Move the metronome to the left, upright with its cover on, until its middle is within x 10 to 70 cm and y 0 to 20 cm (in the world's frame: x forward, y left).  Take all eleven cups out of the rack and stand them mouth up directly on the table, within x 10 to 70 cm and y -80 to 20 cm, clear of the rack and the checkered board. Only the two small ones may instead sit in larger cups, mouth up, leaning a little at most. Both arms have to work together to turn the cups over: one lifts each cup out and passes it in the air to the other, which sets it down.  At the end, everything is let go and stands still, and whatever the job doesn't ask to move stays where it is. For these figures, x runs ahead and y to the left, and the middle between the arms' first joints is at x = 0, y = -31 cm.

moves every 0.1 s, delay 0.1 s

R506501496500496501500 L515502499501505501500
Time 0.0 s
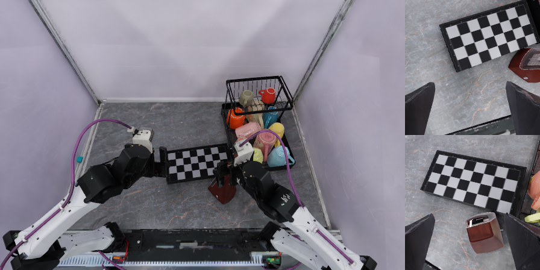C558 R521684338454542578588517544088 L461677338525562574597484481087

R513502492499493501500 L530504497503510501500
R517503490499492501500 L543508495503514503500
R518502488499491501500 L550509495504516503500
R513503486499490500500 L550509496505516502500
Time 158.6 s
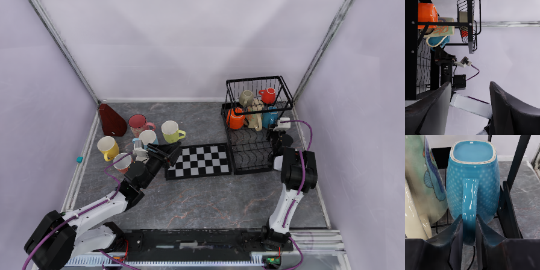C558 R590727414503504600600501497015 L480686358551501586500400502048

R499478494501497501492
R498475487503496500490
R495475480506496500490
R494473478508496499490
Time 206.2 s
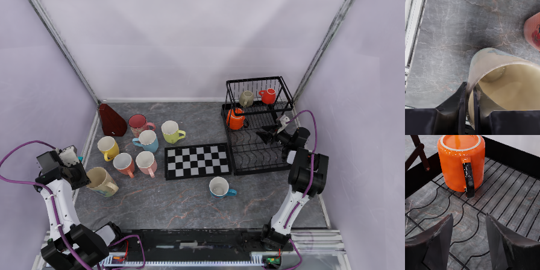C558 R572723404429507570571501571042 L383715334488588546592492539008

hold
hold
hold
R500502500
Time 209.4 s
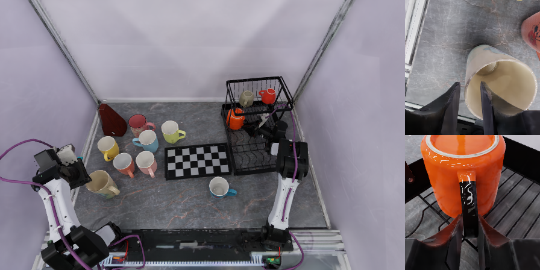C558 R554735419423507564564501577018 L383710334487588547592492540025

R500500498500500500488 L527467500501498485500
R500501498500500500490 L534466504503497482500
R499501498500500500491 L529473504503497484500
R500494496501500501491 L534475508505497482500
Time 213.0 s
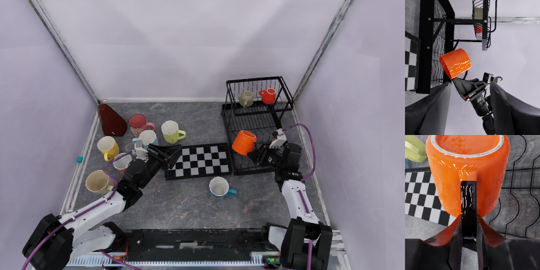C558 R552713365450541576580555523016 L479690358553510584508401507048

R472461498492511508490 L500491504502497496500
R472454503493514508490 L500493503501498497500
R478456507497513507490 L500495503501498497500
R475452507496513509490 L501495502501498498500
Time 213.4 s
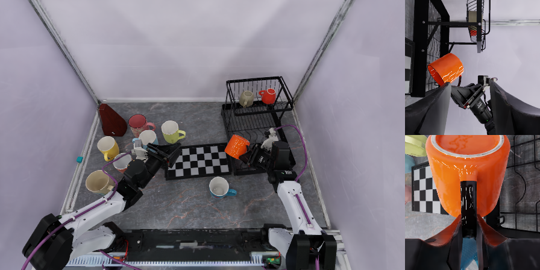C558 R542710360454553571579561505016 L479688358552507585506400505048

R476449507495515510490 L501496502
R482452509497514509490 L501498501
R476448510497514510490
R474451509494515511490
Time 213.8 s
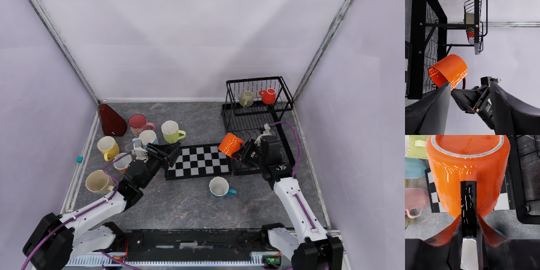C558 R534703359458559569575565490016 L479687359550506586504400505048

R479458509494514509490
R475454508494515510490
R474453507493516511490
R479458508495515510490
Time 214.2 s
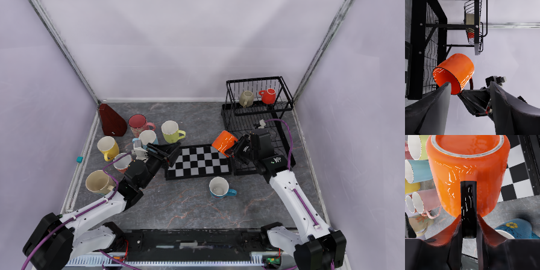C558 R526696358462566565571566474016 L479688359550506586504400505048

R473456508494515511490
R472457506492517512490
R478462507494515510490
R473459506493515511490
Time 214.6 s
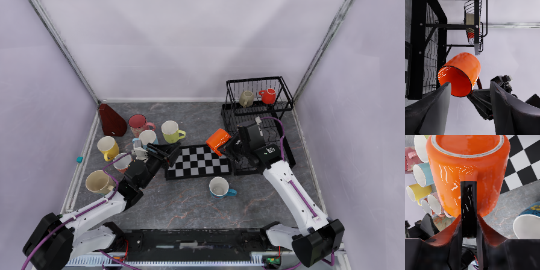C558 R518689358465573559563565457016 L479688359550506586504400505048

R475461505492516511490
R478463506494515510490
R477464505494514510490
R482469502494514509490
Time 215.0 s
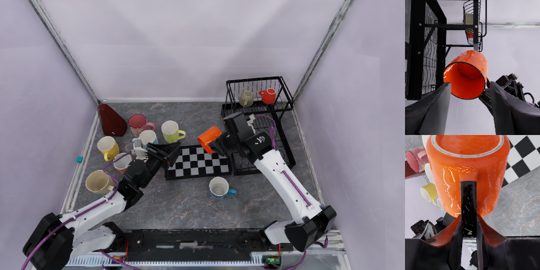C558 R509682358467578554554562443016 L479687359550506586504400504048

R484469503494514508490
R487473504497512508490
R490475504499509507490
R492476506502507506490
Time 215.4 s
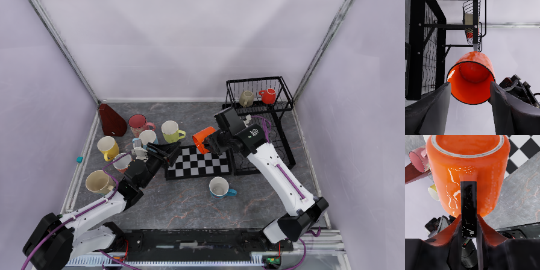C558 R504679357469582548546558432016 L479687359550505586504400504048

R492475508504505506490
R490474509506503506490
R491474509506503506490
R490473509507502506490
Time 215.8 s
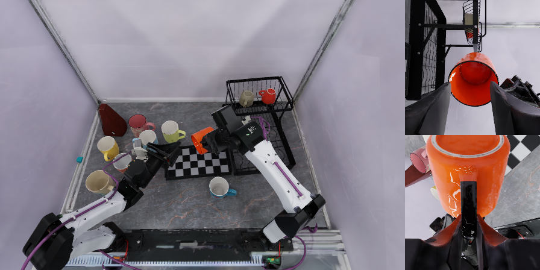C558 R503677357469583547543556429016 L479687359550505586504400504048

R490474509507502506490
R492476508507502505490
R495478507507502505490
R496479507507502504490
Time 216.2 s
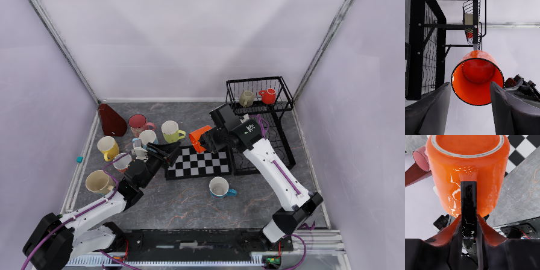C558 R501676357468583547542556429016 L479687359550505586504400504048

R497480507507502504490
R497479508507502504490
R497481508507502504490
R498486506505501503490
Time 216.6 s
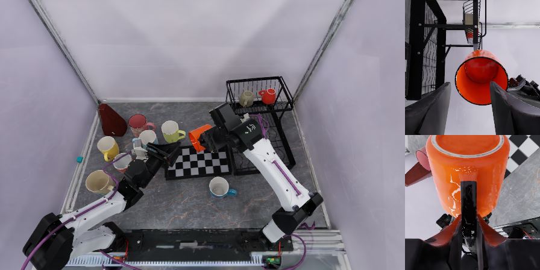C558 R500673358468581548540558429016 L479687359550506586504400504048

R498492505504501502490
R498494503503500502490
R498495503502500502490
R499496501
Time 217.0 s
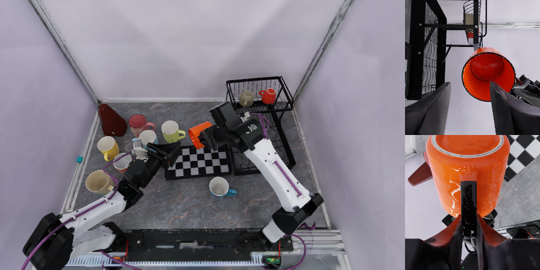C558 R500672359467580551539561431016 L479687359550506586504400504048

R499497500
R500498499
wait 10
L509499506502501498510
L518497511503502496510
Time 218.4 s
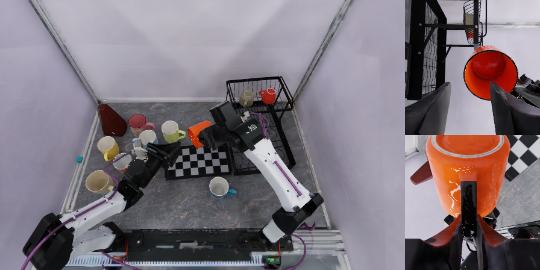C558 R500671359466579552538561431016 L479687359550506586504400504049

L527500516503503496508
L529497516503503495500
L522490510504502495500
L519487508504501495500
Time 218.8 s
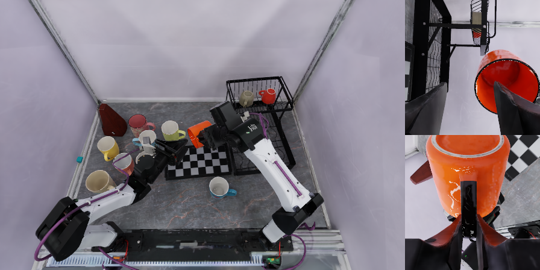C558 R500671359466579551538561431016 L486692364552508585506400506058

L517487506504500495500
L517489507503500496500
L512493505502500496500
L509494504502500497500
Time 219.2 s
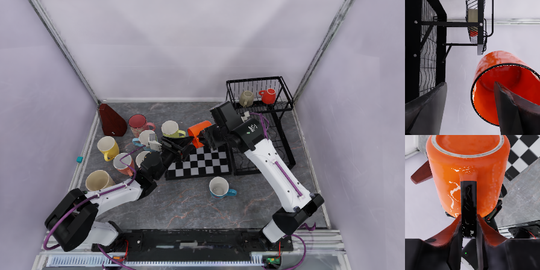C558 R500671359466579552538562431016 L491691367553506585504400505058

L508493503502499496500
L510493503502500496500
L510494503502500496500
L507494502502500497500
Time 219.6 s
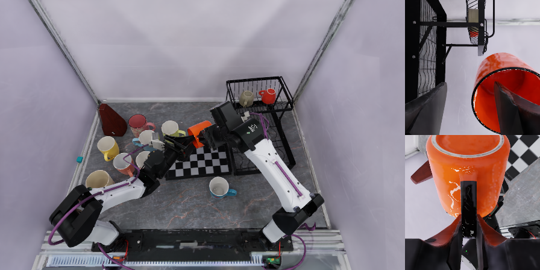C558 R500671359466579552538562431016 L494691368553506585504400505058

L507494502502500497500
L508494501502500497500
L507494501502500497500
L505495500501500497500
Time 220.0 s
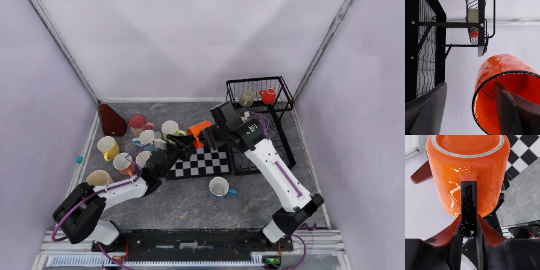C558 R500671359466579552538562431016 L496691369553506585504400504058

L503494499501500497468
L502493499502500497468
L502494499502500497476
L502495499501500497500
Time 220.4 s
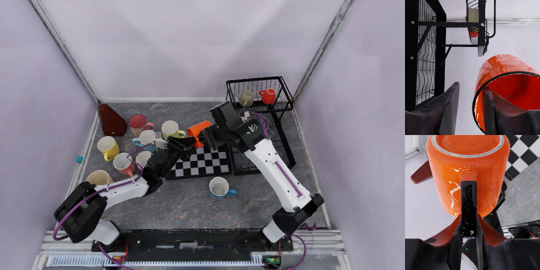C558 R500671359466579552538562431016 L496691369553506585504400504027

L502496499
L501497499
L500497500
L500499500500500499484
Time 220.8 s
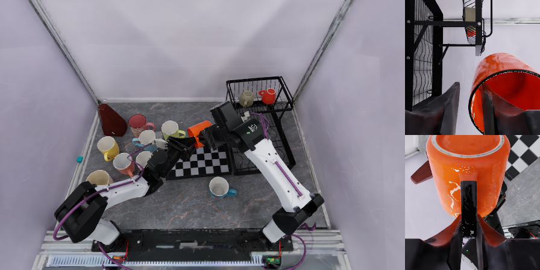C558 R500671359466579552538562431016 L497690369553504585503400503026

L500500500500500499484
L500500500500500500488
hold
hold
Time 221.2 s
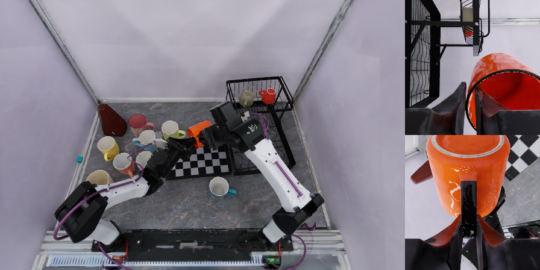C558 R500671359466579552538562431016 L497689369553503585501400503011

hold
L500502500499500500490
L500502500499500500490
L499502500499500500492
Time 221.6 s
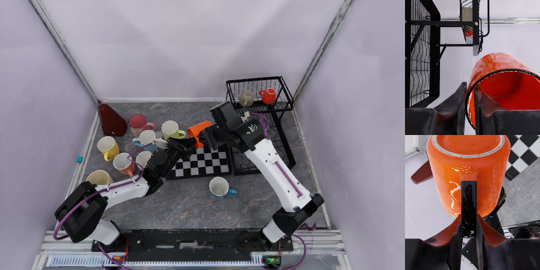C558 R500671359466579552538562431016 L497689369553503585502400502009

L499502501499500500492
L499502501499500500493
L499502501
L499502501
L499502500
L500502500
L500502500
L500502500
L499502500
L499502500
L500502500
L499502500
L499502500
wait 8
R500501500500500500514
R500501500500500500510
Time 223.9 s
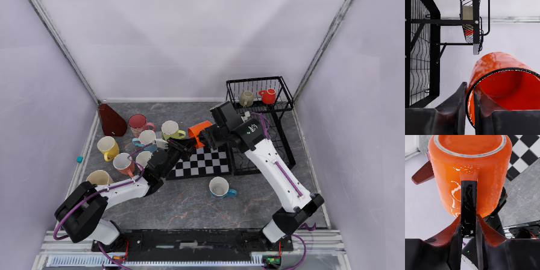C558 R500670359466578552538562431016 L497689368554503584501400503008

R500501500500500500509
R502505498 L500491501504500499494
R502507499498500497500 L501478500507500496494
R502508499498500497500 L502474500508500495494
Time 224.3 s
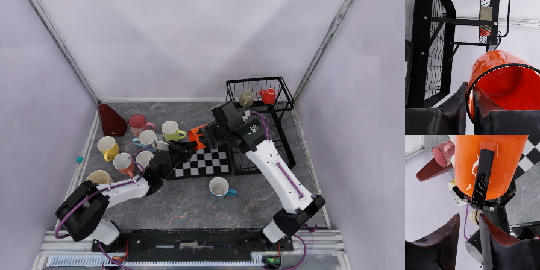C558 R499668359464576554537564433026 L497697368553512584506401510006

R502508499498500497517 L502474500508500495495
R502508499498500497517 L502475500508500496494
R502508499498500497513 L501477500507500496494
R502507500498500498500 L501481500506500497495
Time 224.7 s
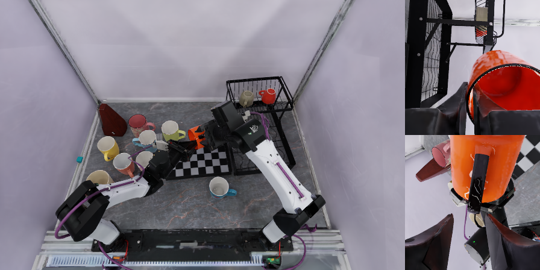C558 R499669359464577553537564433042 L497695369553509584505400508006

R501506500 L501485500504500498495
R501506501 L501488500503500498495
R507498490498500497500 L500491500
R515490480496499495500 L500493500
